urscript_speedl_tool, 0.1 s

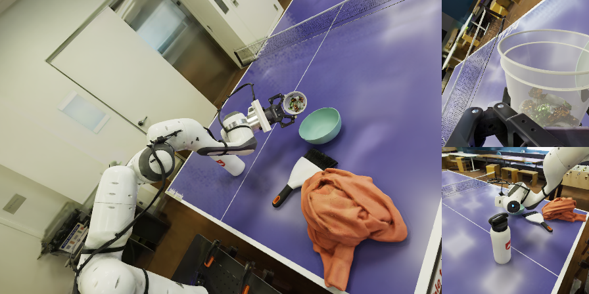R -82 569 919, 95 28 13, -16 79 -59, 77. Camera 718, -41 45 79, 74 68 0

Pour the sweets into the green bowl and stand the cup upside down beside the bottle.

speedl(in_tool([-0.005, -0.017, 0.029, -0.02, 0.01, 0.07]), a=5)
rq_move(150)
